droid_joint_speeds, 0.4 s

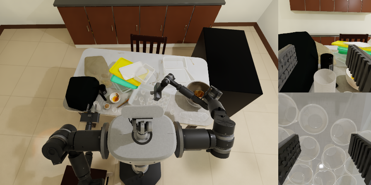R joints -43 74 29 -76 51 79 -39, 515 -135 86, 9 22 -97, 99 -7 8, 56. L joints -44 -103 96 -117 25 -26 -10, 373 397 200, 99 -7 12, -7 -100 0, 56. Camera -179 15 1399, 49 -1 -87, -2 -100 0

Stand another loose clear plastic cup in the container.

[0.04, -0.84, -0.33, -0.76, 0.61, 0.00, -0.73, 0.29, 0.00, 0.00, 0.00, 0.00, 0.00, 0.00, 0.00, 0.30]
